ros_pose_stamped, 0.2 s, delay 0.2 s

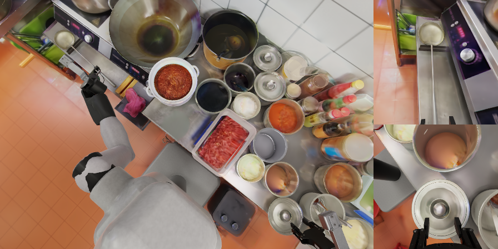R 248 -410 389, 12 35 -93, 80 -59 -12, 42. L 213 736 162, 22 66 -72, 97 -10 21, 41. Camera 173 63 1187, 13 10 -99, 63 -78 0
right_pose: {position: {x: 0.2478, y: -0.4103, z: 0.3894}, orientation: {x: -0.882, y: -0.433, z: -0.132, w: 0.131}}
right_gripper: {position: 0.0425}
left_pose: {position: {x: 0.2130, y: 0.7364, z: 0.1621}, orientation: {x: -0.662, y: -0.650, z: -0.333, w: 0.168}}
left_gripper: {position: 0.0414}

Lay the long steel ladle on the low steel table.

finished: true
